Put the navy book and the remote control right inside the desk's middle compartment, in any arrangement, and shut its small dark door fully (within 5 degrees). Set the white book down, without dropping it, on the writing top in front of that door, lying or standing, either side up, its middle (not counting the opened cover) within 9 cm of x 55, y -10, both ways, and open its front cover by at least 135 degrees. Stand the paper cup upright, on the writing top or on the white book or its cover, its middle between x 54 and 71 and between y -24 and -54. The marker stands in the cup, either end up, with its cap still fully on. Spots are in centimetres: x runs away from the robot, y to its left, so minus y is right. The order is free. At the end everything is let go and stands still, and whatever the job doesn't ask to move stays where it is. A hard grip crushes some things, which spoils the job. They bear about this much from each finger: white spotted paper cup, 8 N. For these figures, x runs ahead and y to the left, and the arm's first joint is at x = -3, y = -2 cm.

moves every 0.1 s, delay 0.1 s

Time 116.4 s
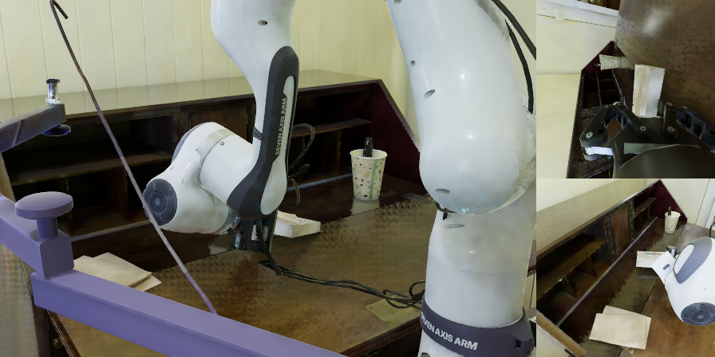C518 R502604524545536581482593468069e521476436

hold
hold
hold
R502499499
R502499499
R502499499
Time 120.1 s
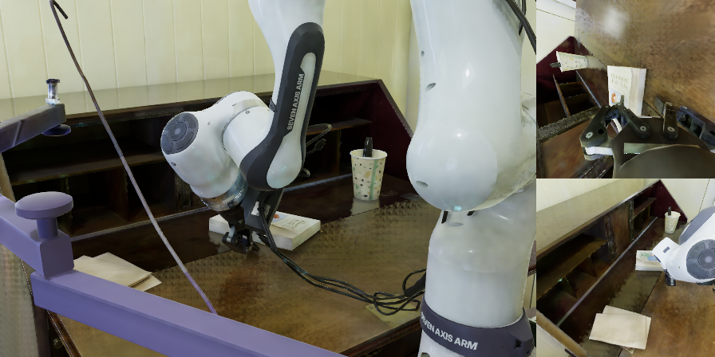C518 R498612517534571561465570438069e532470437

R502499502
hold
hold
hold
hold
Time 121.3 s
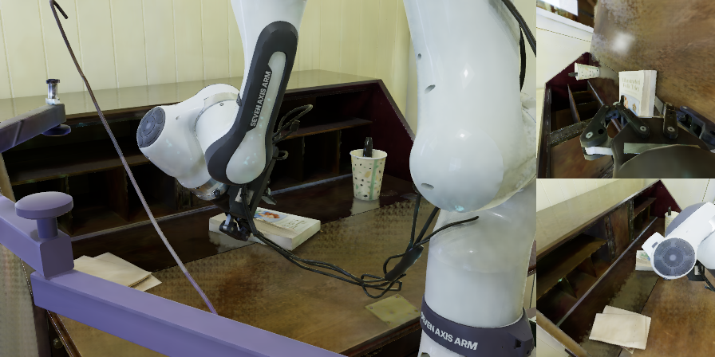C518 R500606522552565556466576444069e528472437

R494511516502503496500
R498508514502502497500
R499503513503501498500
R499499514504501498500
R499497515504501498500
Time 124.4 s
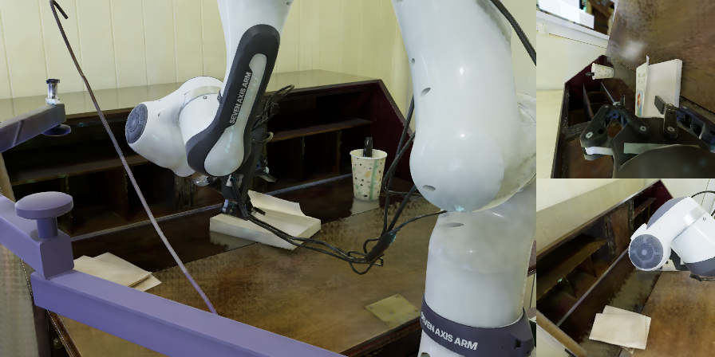C518 R501598532560556558471582451069e525475440

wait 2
R502495502
R504491504
R508480511
R512470517
R518461525
R522455530
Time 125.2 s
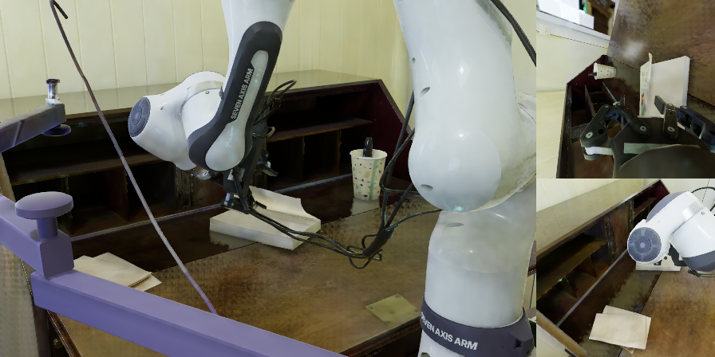C518 R503595536560555558470582452069e527475440

R526459534
R526466535
R521478528
R519488530498498501500
R519495532498497501500
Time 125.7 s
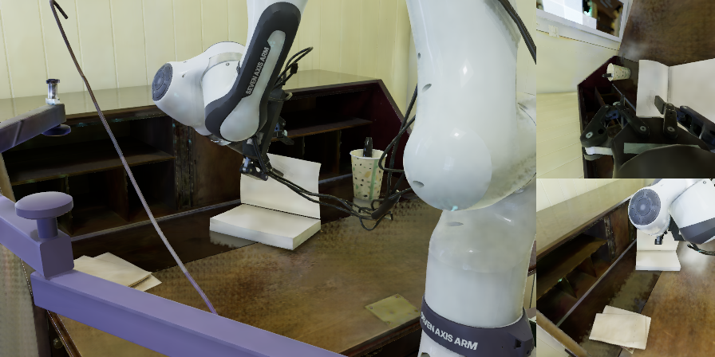C518 R512582549562554557470583453069e533472441

R516498529498497501500
R517506532498497501500
R517513535
R513515532
R512519530
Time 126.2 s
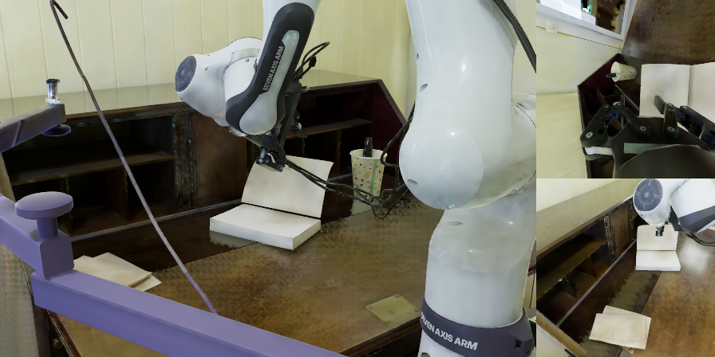C518 R520582559561555557470582452069e534473444

R509520527
R506520524
R503515519
R502514516
R501512513
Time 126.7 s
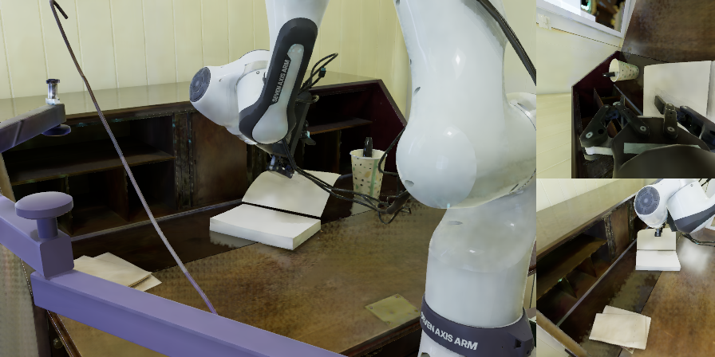C518 R524588567561556557470582452069e533477450

R501512512
R501511511
R501510510
R500508509
R500508509
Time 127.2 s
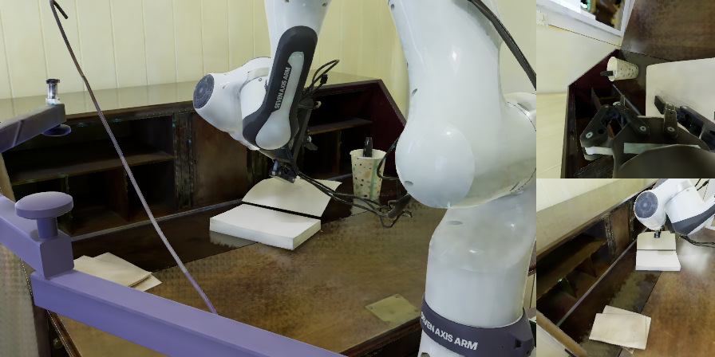C518 R526592570561556557471582451069e531480453

R500508509
R500507508
R499506507
R499504505
R498503504
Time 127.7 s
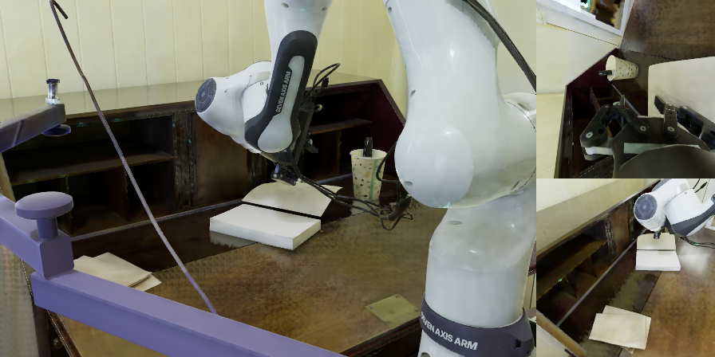C518 R526593571561556557471582451069e531481454

R498502504
R498502504
R499501503
R499501502
hold
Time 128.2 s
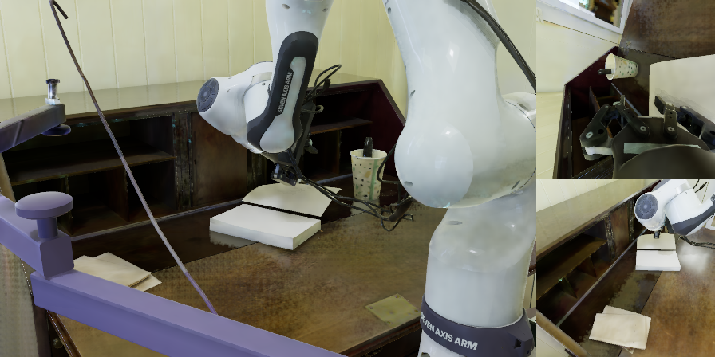C518 R526594572560556557470582450069e531481455

hold
R498499499
hold
hold
hold
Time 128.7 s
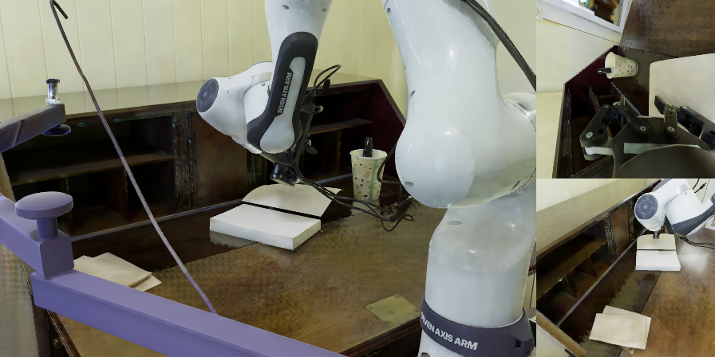C518 R526594572559556558471582450069e531481454

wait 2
R494489488
R487477477
R482467466
R482460457
R487462454
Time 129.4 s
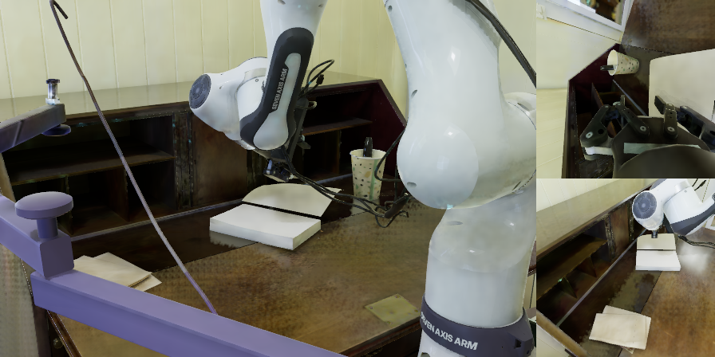C518 R521590570558555560472583451069e530480452

R492467456498503500500
R499476463498503500500
R503483469497502500500
R506490476497502499500
R508494480497502499500
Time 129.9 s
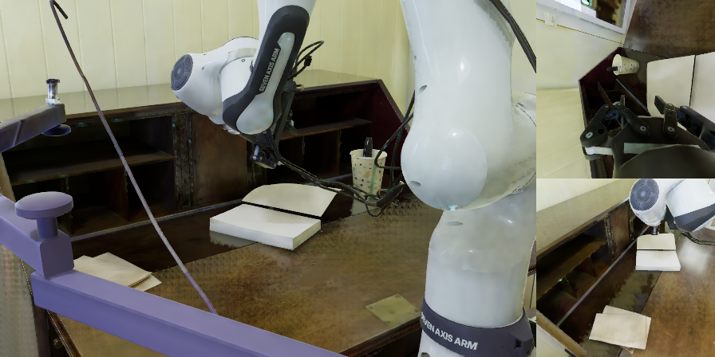C518 R515580562558555560471583453069e533474444

R507496483497502499500
R507496484497502499500
R506496485497502499500
R506496485497502499500
R504496487
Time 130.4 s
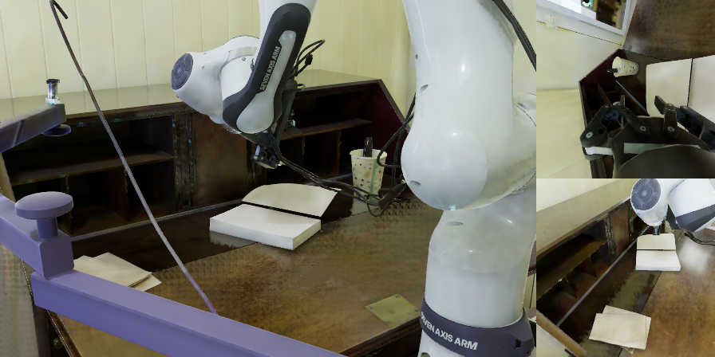C518 R516580560559555559470583452069e533473443

R503496491
R503497496
R502499499
R501501501
R500502502
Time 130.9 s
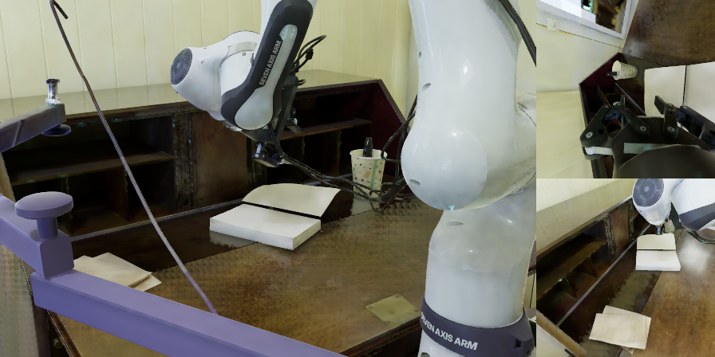C518 R517578557560556558471582451069e535471442

R500502502
R499502503
R499502502
R499502502
R498502502
R498502502
R499502502
R499501503
R499501503
R499501503
R499501503
R498500503
R498500503
R498500502
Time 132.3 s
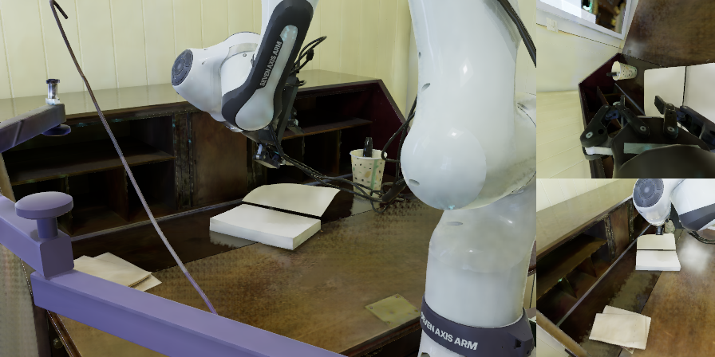C518 R517579557560556557471582451069e535471442

hold
hold
hold
hold
hold
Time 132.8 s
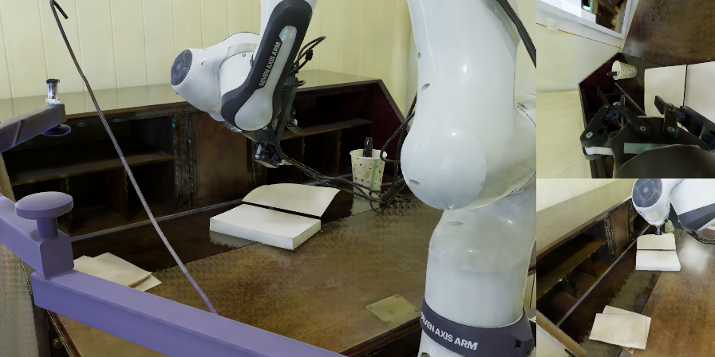C518 R517579557560556557471582451069e535472442

done
